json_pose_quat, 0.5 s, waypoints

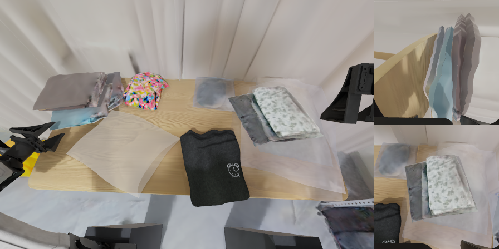R 303 -290 302, 65 1 -76, 0 -100 0, 73. L 381 575 60, 97 -11 -21, 21 -1 98, 64. Camera 98 46 571, 54 2 -84, 4 -100 0
{"right": {"position": [0.303, -0.290, 0.302], "rotation": [0.003, -0.938, -0.001, -0.347], "gripper": 0.073}, "left": {"position": [0.381, 0.575, 0.060], "rotation": [0.471, 0.576, 0.523, 0.415], "gripper": 0.064}}

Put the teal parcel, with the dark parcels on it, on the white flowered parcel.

{"right": {"position": [0.303, -0.291, 0.302]}, "left": {"position": [0.399, 0.573, 0.056], "rotation": [0.469, 0.575, 0.528, 0.413]}}
